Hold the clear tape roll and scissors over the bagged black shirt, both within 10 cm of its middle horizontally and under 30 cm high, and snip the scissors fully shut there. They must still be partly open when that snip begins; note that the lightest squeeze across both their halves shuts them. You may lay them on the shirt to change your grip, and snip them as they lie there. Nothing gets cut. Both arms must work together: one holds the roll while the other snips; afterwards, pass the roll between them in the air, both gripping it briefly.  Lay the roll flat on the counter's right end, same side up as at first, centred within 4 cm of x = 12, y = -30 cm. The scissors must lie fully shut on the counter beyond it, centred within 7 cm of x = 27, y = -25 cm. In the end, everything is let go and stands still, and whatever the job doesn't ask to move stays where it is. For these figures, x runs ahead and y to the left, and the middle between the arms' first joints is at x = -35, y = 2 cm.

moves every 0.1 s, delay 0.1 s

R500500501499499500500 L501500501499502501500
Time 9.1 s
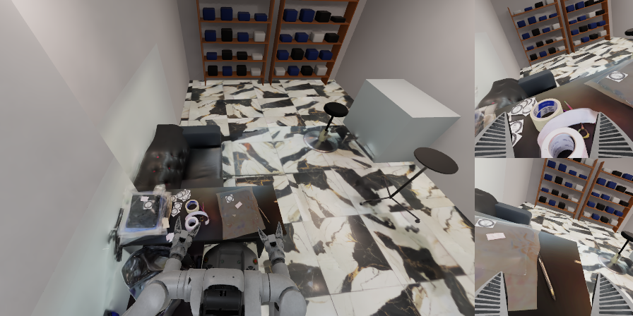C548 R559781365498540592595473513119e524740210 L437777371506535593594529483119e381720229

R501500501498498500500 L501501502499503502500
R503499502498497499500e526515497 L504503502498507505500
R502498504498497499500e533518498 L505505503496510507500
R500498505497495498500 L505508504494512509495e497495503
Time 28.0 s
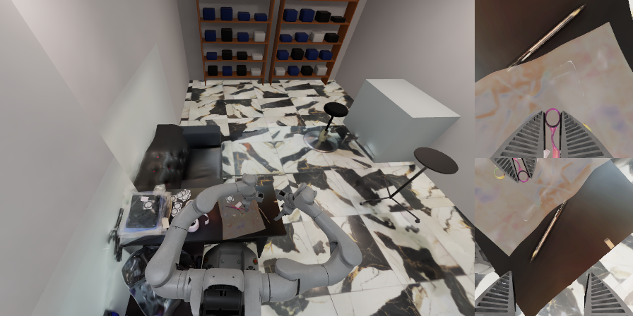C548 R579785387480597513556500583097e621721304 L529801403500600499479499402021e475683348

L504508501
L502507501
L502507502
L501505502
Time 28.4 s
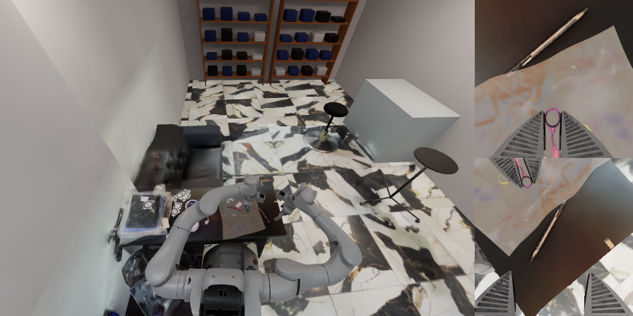C548 R579785387480597513556500583097e621721304 L531803403500600499479499402021e478686347

L501505501
L501506501
L500506501
L499504501
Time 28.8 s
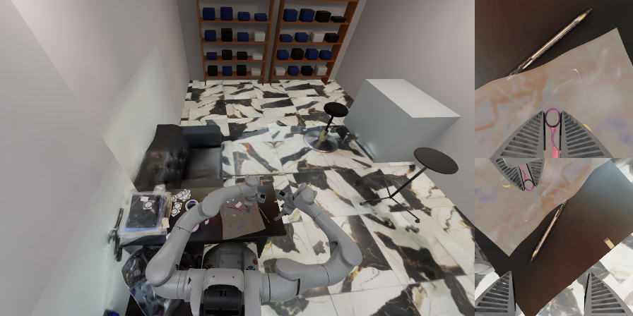C548 R579785387480597513556500583097e621721304 L532804403500600499479499402021e480688346

L498502502
L497502502
L497502501
L498502501
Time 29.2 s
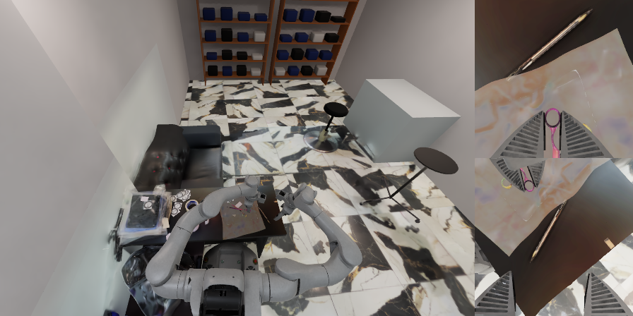C548 R579785387480597513556500583097e621721304 L532804403500600498479498402021e480688346

L498502502
L498501501
hold
hold
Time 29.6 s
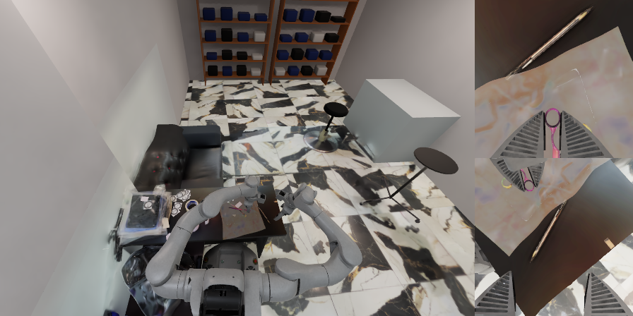C548 R579785387480597513556500583097e621721304 L532805403500600499479499402021e480688346

hold
hold
L500500500500500500514
L500500500500500500511
L500500500500500500510
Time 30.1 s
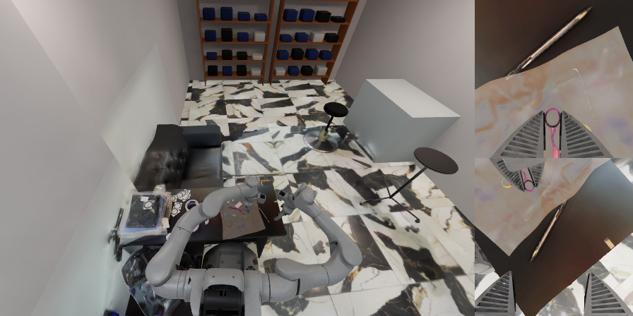C548 R579785387480597513556500583097e621721304 L532805403499600499479499402029e480688346

hold
hold
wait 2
L500496500
L500492500
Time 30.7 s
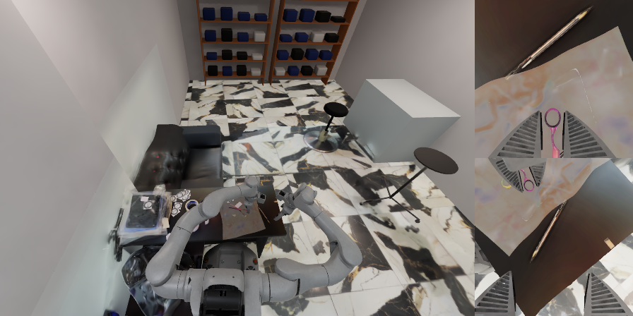C548 R579785387480597513556500583097e621721304 L531805403499600499479499402030e478687347

R497501500499500499500 L493485501500499498500
R494501501e499493507 L486479502500498497500
R490497506501501499500 L474478506501497496500
R488495507501501499500 L469481506501496495500
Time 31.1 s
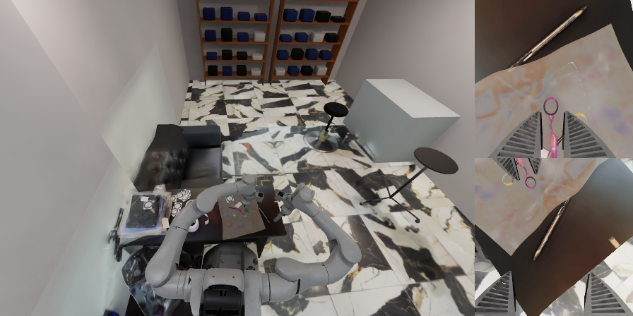C548 R578785387481597512557501582097e620720307 L526799403503600499480499402031e469681350

R488500503 L469484506500496495500
R486500503499501499500 L469486506500497494500
R484502502499501498500e497481515 L467487506500497494500
R482500504500501498500e499461517 L465487506500496494500
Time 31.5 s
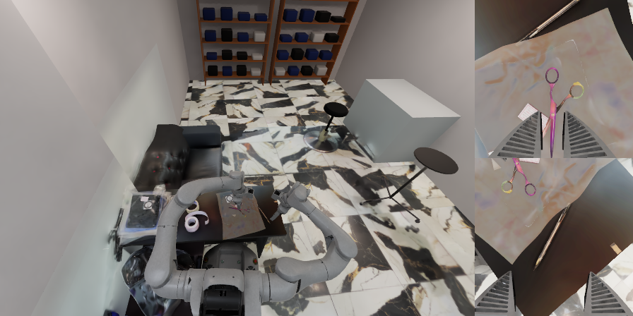C548 R573788386483598509557503582097e618719311 L514795405508600499485500401031e452675354

R491485514504501498500 L479490504501497495500
R489480520504501498500 L479493504501498495500e462500499
R483491513501501498500 L473494503500497494500
R480491514502501498500 L465497503499496493500
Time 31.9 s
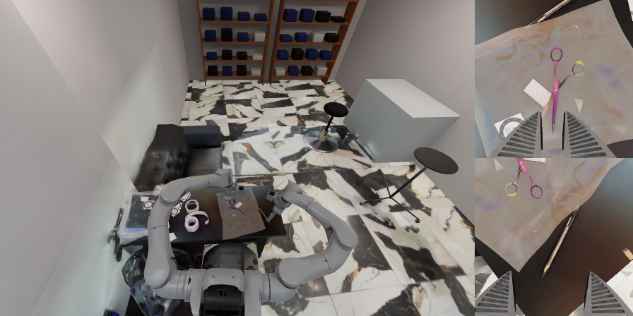C548 R566789387485599507559503581097e617707317 L501791407516599500490502401031e434673354

R487492511 L478497503500498495500
R486496508501501498500 L477498504500498496505
R482501504499502498500e487482519 L471498505500497494505
R480498508500501498500 L464499506501496493500
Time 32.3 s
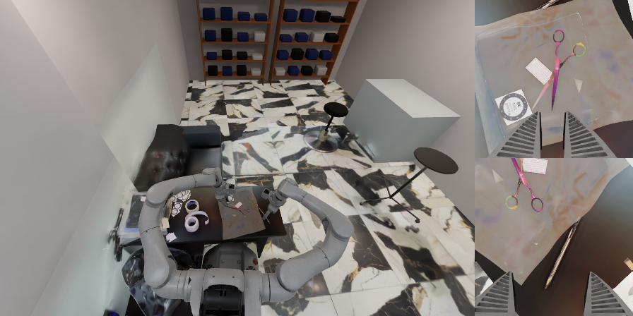C548 R560789389488599507561501579097e613701324 L490791408523597500493501400034e420674352

R485497508 L476498504501498496500
R485501504499500499500 L476498504500498496500
R482502503498501498500e483488518 L471498504500497494500e467511486
R480503503498501497500e480487519 L464499505501496493500e462514482
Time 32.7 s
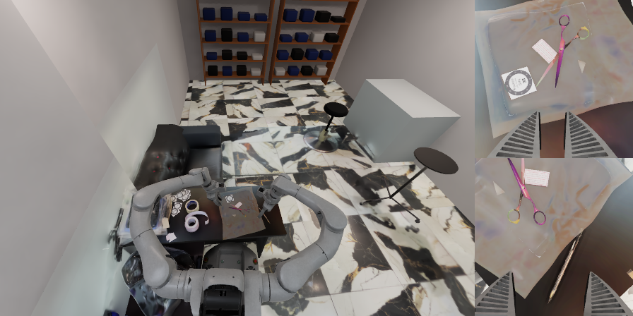C548 R554790391490599505562502579097e608697331 L478790411529596502498503400035e408676347

R485499507 L476501501500498495500
R485500505500501499500 L476501501499498496506
R482503503499502498500 L471500503500497494506
R479504503e478486516 L463501505500496494500
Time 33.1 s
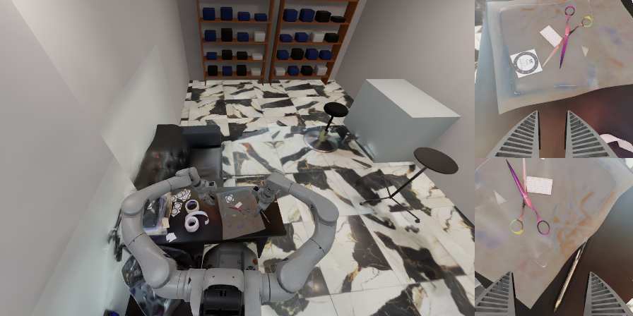C548 R547790394493600505564500577097e602694337 L467791412536593503502503400039e397679342

R485502502499500499500e485482510 L474501503500497496500
R484497508500500499500 L475500503500497496500
R480499507499501498500 L469500504500497494500
R479503504499501498500 L463501505500497494500e482514484
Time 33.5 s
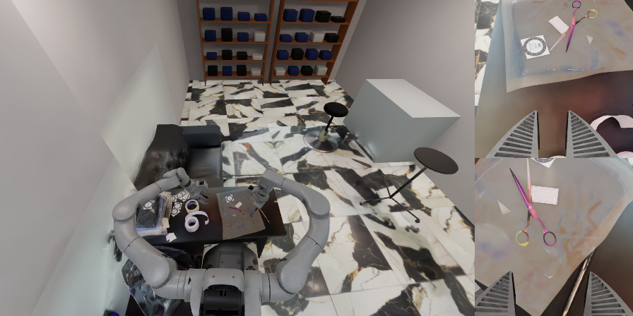C548 R540790395495600503564500577097e595689341 L455790414542591504506502400040e390682337

R487504501e482485508 L474502503500498496500
R489505500498501498500e482482506 L475503501500497495506
R482497507 L469501503500497494506
R481499506500501499500 L465500505500496494500
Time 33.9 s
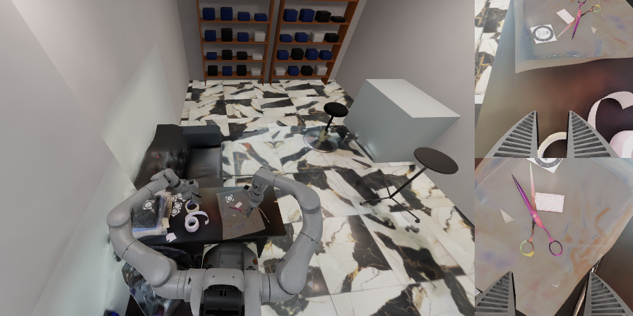C548 R536792395498600501565501576097e588685345 L445791415547588506509501400043e386685333

R488502502 L476499504500497496500
R491503500e484485503 L481499503500498496500
R492504500499500499500e484482502 L482498503501499496500
R488496506 L482500503501498497500
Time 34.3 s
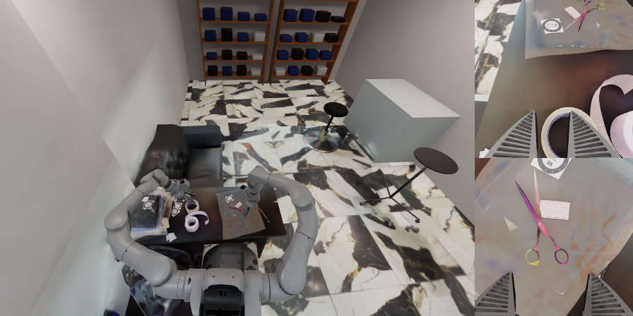C548 R531793396499600500566500575097e582682347 L433792417552585507513501401045e383688331

R491498503 L486499502500499497500
R495501501499501500500 L490498502500499497500
R495501501e487487500 L492498502
R497502498e488484499 L497498501
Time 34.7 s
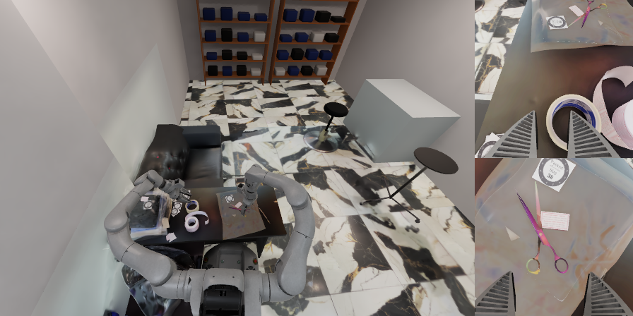C548 R530794396500600498567501574097e578679348 L428792418554584508515500401045e383689330

R493497503 L497498501
R494498501 L496498502501500498500
R496501500 L495498502e503496503
R496501501500501499500e490492500 L495499501e503495504
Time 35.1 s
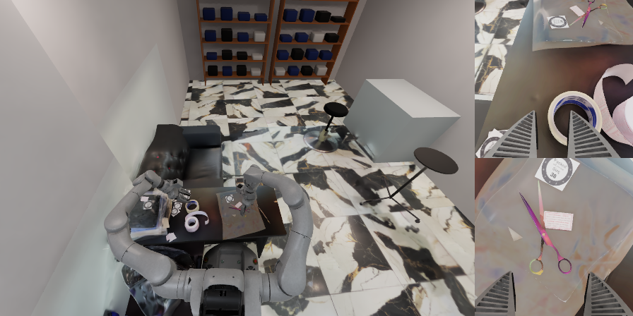C548 R528793397500600500566501575097e575676348 L426793416555583508516498401045e383689330

R496501501e488490500 L496492507502499499500
R495498503 L498494506
R496499501 L498498503
L500498502
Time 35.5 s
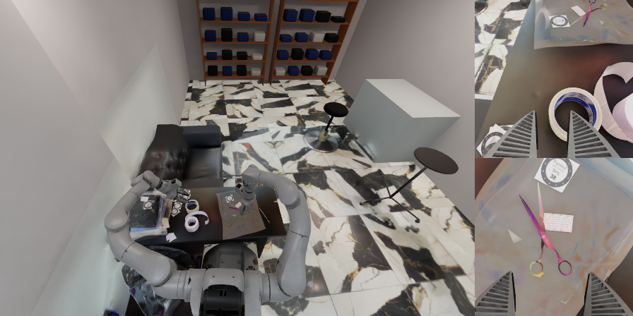C548 R527793398501600499567500574097e572674348 L425792418556583509517500401045e384689331

L501498501
L501498501
L501498501
hold
hold
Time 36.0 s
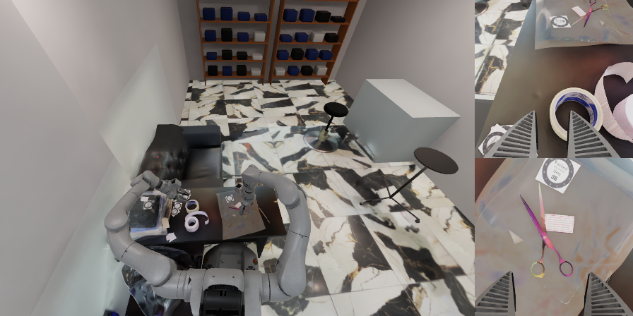C548 R527793397501600499567500574097e572674348 L425791419556582510517500401045e384689331

hold
L503505500
L504510500
L508520500500501499496
L511527500
L511528500
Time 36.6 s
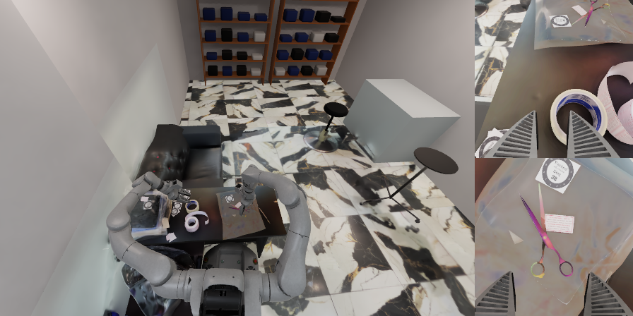C548 R527793397501600499567500574097e572674348 L428797419557582510516501401041e385691333

L511524500
L508518500
L505513499
L503507499
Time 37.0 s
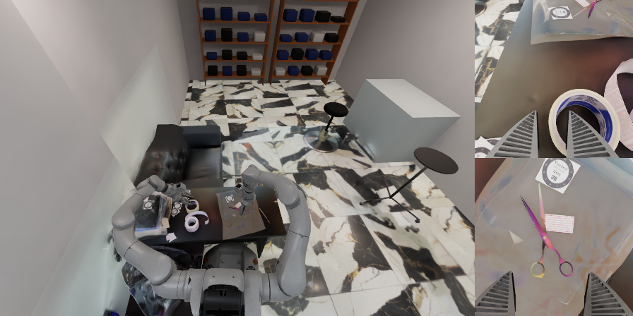C548 R527793397501600499567500574097e572674348 L431804420557582509516500401041e387694336

L501504499
L501503499499500500460
L501503499499500500460
L500502499500500501482
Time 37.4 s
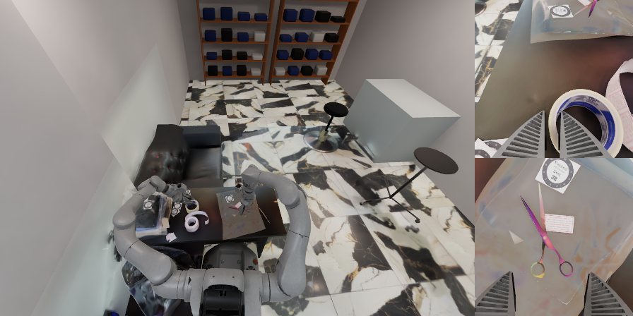C548 R527793398501600499567500574097e572674348 L432805420557582509516500401013e387695336

L499502499500500501488
L499502498500500500488
L498502499499499500488
L498496499
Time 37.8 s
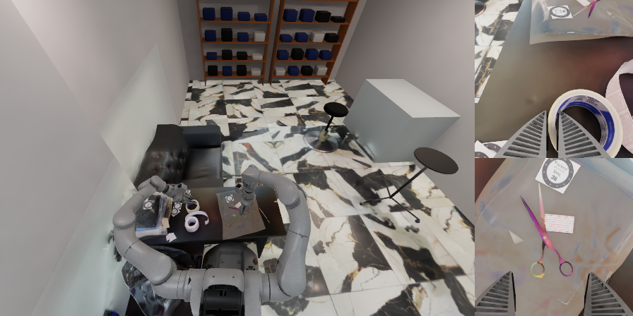C548 R527793398501600499567500574097e572674348 L432805420557582509516500401013e387694336

L499491499
L500479500
L500469501
L500465502
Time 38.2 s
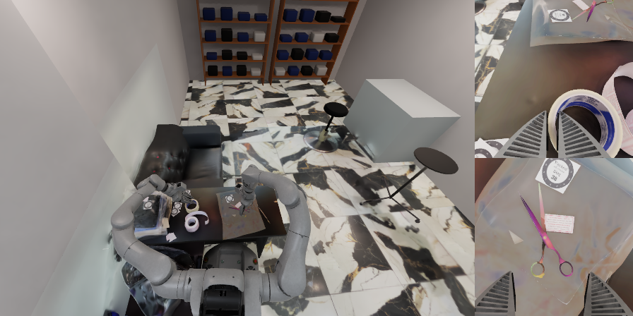C548 R527793398501600499567500574097e572674348 L431799419557582508516499401013e386692334

L500464502
L501471502
L501478503
L501488502
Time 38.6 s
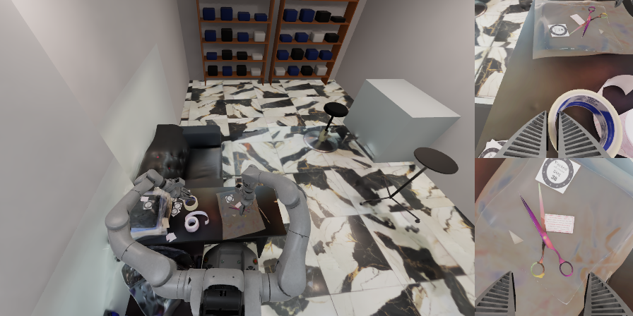C548 R527793398501600499567500574097e572674348 L431789419557582509517499401013e384687332

L501493502
L501496501
L501497501
L501497501
L501497501
L501498501
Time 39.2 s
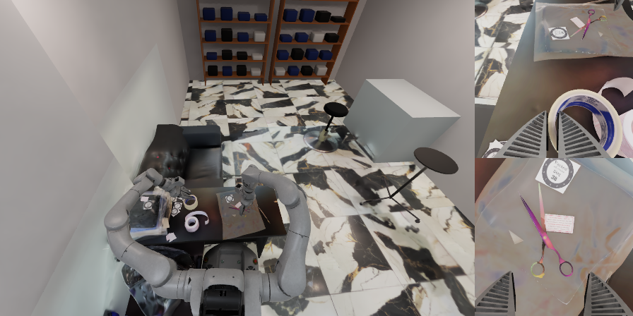C548 R527793398501600499567500574097e572674348 L431787419557582509517499401013e384687331

hold
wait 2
L506499500
L512499500500501500490
R501504500500500500493 L524499501501502500490
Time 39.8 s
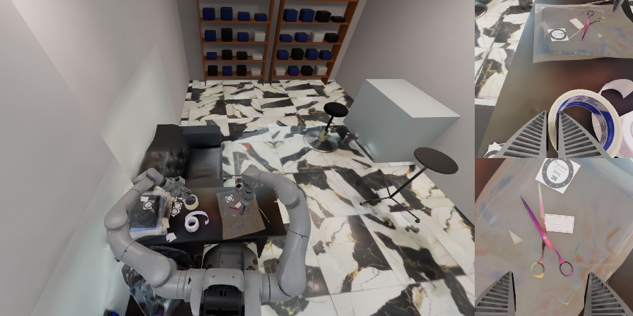C548 R527793398501600499567500574097e572674348 L433787419557582508516499401013e384686331

R501508500500499500493 L534499502
R501508499e496497500 L529499501
R502511499499499500493e495499501 L529499501500502500490
R498511500500499500493 L534498502
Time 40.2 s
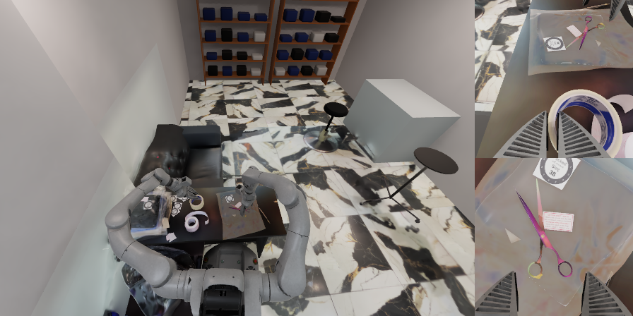C548 R527796397500600499567501575087e572674349 L445787419557582508514500401013e386685333

R500514501 L539498502500502500490
R501512499 L526499501
R501509498 L526499500
R500509499 L533499501500501499490
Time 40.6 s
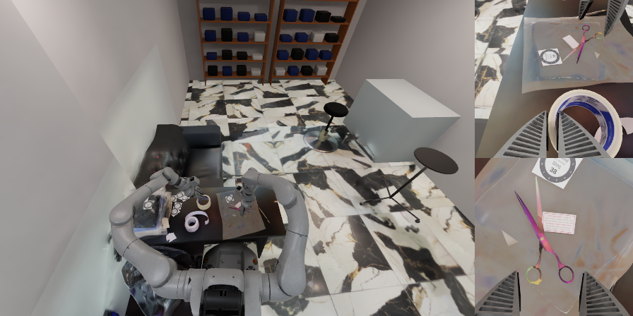C548 R527800398501600500566500575084e571676349 L457787419556582507513500401013e389684336

R500510499 L538499501500503499490
R501507499 L525501500
R501505499 L526502499
R501505500 L533501500500501500490
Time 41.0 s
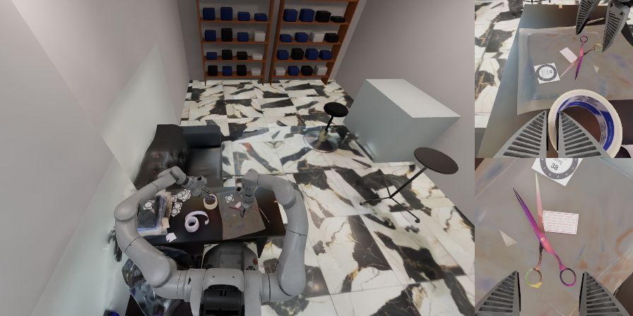C548 R527802398501600500566500575084e571677350 L468786419557582506510500401013e393683340

R501505499 L539501499
R501503499 L526502498499502500490e508507509
R501502500 L526502498e508508509
R501503500 L530507497498501500490
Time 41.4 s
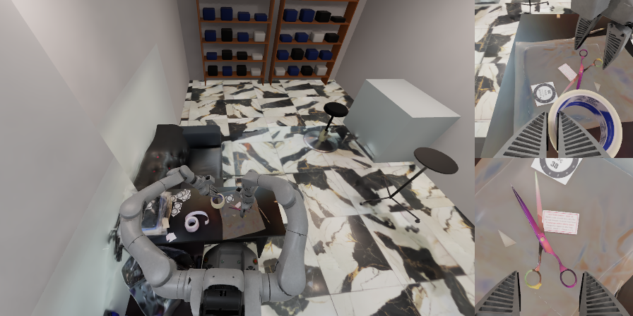C548 R527803398500600499566500575084e571678350 L481784419557582505508500400013e397684343

R501503500 L536505498499502500490
L525503500
R500501500 L525502500
R500502500 L528501501500501500490
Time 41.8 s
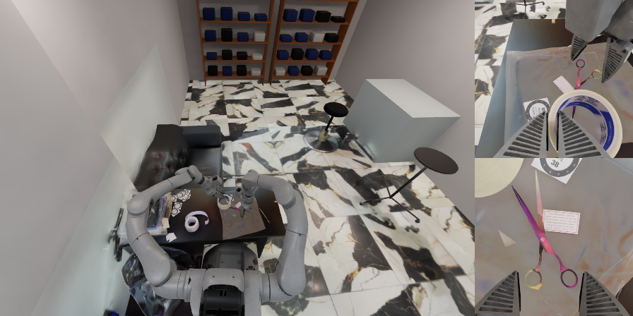C548 R527804398500600499566500575084e571678350 L492785419557582503506500400013e403684347

L528502500
L516503500
L511502500
R500501501 L513501501e506507504
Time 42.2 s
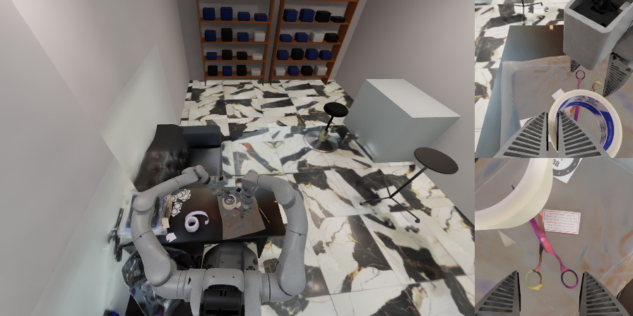C548 R527804397500600499566500575084e571678350 L500785418557582503504500400013e407685350

R501501501 L510501500e504507503
R501502500 L502506498
L499505499
R500501500500500500460 L499504500
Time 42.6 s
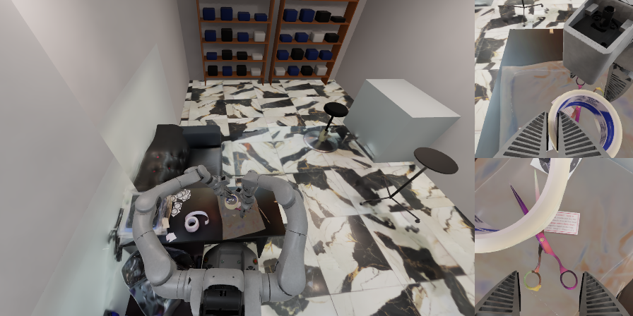C548 R527804398501600499566500575084e571678350 L503784419558582503504500400013e408686350

R500501499500500500460 L499504500
R500501499500500500460 L499503500
R500500499499500500460 L499502500
R500500500499500500460
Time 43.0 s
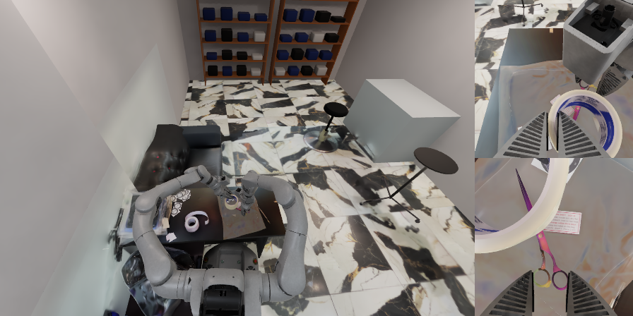C548 R527805398500600499566500575046e571678350 L503785418558582503504500400013e408686350

R500500500500500500460
R500496500
R500492499
R499490500
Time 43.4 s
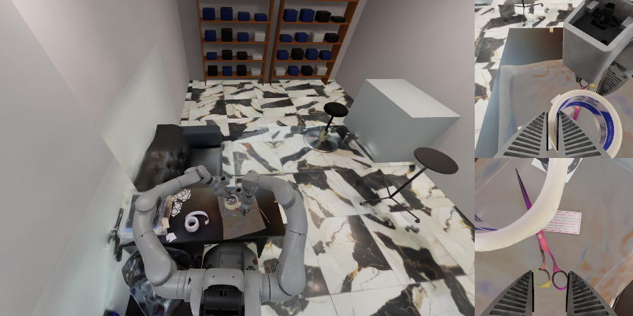C548 R528804398501600499566500575046e571678350 L503785418557582503505500400013e408686350

R499492500
R498493500
R498493500
R497492500
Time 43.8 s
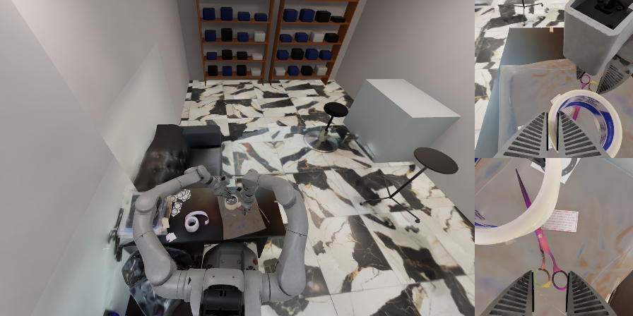C548 R528802398501600499566500575046e571677349 L503785418557582503505500400013e408686350

R497492500
R496492499
R496493499
R495495499
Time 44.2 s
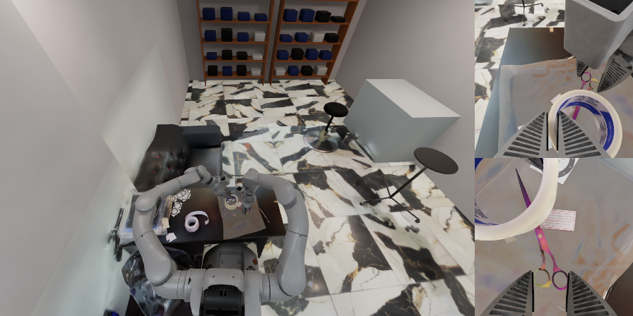C548 R529800398502600500566499575046e571676349 L503785418557582503505500400013e408686350

R495496499
R495497499
R495497499
R495497499
R497498500
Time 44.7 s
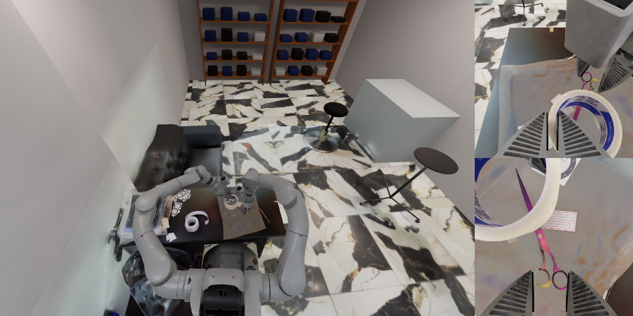C548 R528800398501600499566500575046e571675349 L503785418557582503505500400013e408686350

R498499500
hold
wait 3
R505498501
R510496501
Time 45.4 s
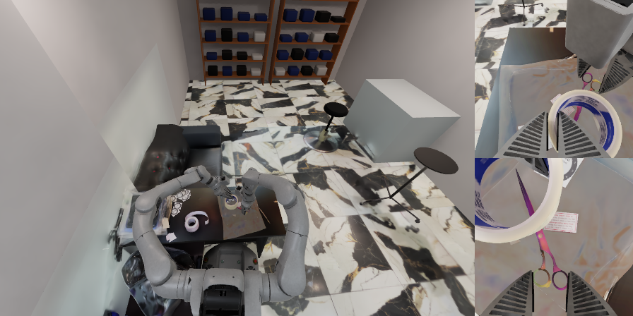C548 R527799397500600499566501575046e572675349 L503785418557582503505500400013e408686350

R523495505500503500490
R534496508500507499490
R540499512500510499490 L504500499
R538501515500511500490 L508501498
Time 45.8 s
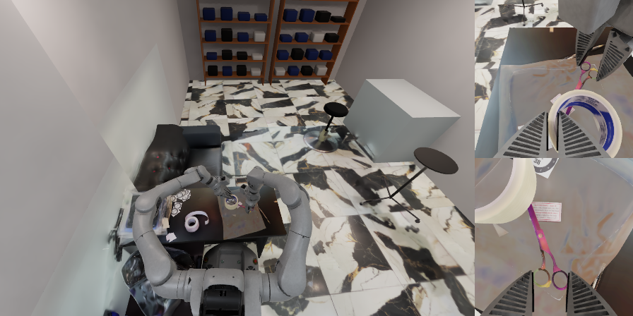C548 R537797400500600499572501569046e577675347 L503785419557582503505500400013e408686351

R535502513500511499490 L511501497
R536505513500511499490 L514501495
R536506514500512499490 L518500495
R536507513499513499490 L518500494
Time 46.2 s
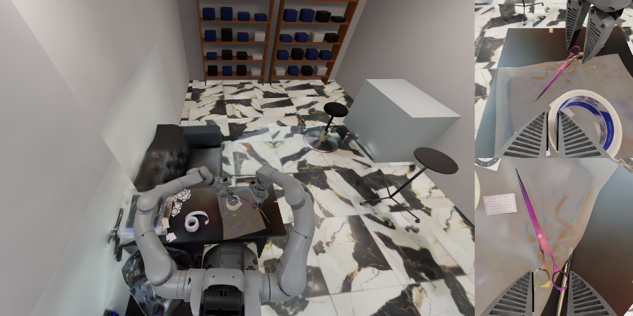C548 R551797406500600500582500557046e581677346 L507786417557582503505500400013e410687351

R535507512499513500490 L521500493
R536507512499513500490 L525501493
R535507512499513499490 L526501493
R534509512499512499490 L527502491
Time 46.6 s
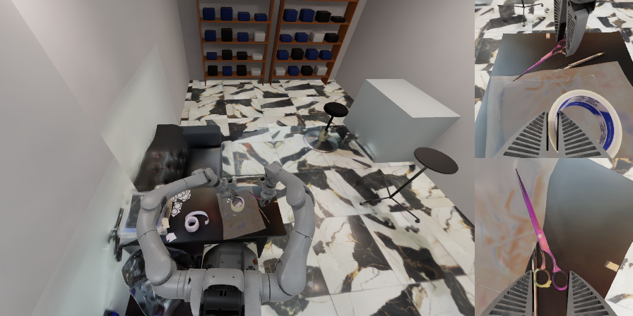C548 R564798412500600500591501541045e583682347 L515787415557582503505500400013e413687353

R531511510500511499490 L527502491
R528510508500509499490 L524502492e510509505
R521512505499507499490 L521501493e509509505
R517514503499505499490e495509504 L517504493
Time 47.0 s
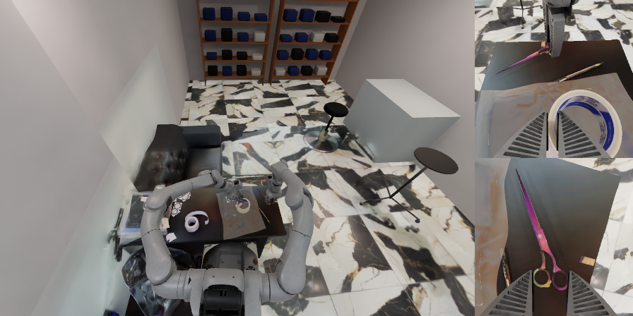C548 R572801416499600500595501530045e584687347 L524788413557582503505500400013e417689355

R514514501499503499490e495506503 L516502494
R507508503 L512499496
R504509501 L508499498
R504510499 L507499499
